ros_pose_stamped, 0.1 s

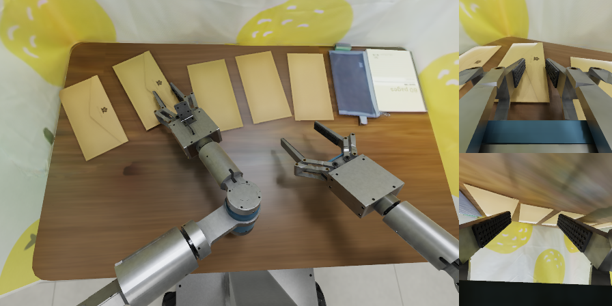R 447 -89 64, 77 35 -54, -41 91 0, 84. L 584 228 23, 79 47 -39, 49 -87 -5, 40. Camera 283 108 529, 25 -7 -96, -6 -100 6
right_pose: {position: {x: 0.4470, y: -0.0894, z: 0.0639}, orientation: {x: -0.186, y: 0.857, z: 0.102, w: 0.470}}
right_gripper: {position: 0.0837}
left_pose: {position: {x: 0.5838, y: 0.2282, z: 0.0228}, orientation: {x: -0.811, y: -0.198, z: -0.527, w: 0.159}}
left_gripper: {position: 0.0398}

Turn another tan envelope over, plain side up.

right_pose: {position: {x: 0.4469, y: -0.0892, z: 0.0637}, orientation: {x: -0.186, y: 0.857, z: 0.102, w: 0.470}}
right_gripper: {position: 0.0855}
left_pose: {position: {x: 0.5830, y: 0.2278, z: 0.0261}, orientation: {x: -0.808, y: -0.197, z: -0.531, w: 0.161}}
left_gripper: {position: 0.0352}
